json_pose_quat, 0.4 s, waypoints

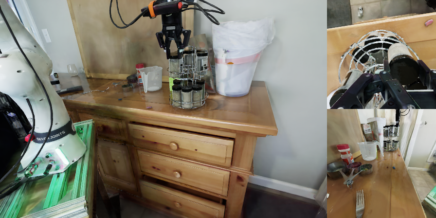R 483 37 231, 0 0 -100, -64 77 0, 45. Camera 227 -597 354, 26 85 -46, 94 -33 -9
{"arm": {"position": [0.483, 0.037, 0.231], "rotation": [0.002, 0.339, -0.941, 0.001], "gripper": 0.045}}

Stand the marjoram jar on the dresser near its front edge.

{"arm": {"position": [0.480, 0.039, 0.330], "rotation": [0.003, 0.339, -0.941, 0.000], "gripper": 0.005}}
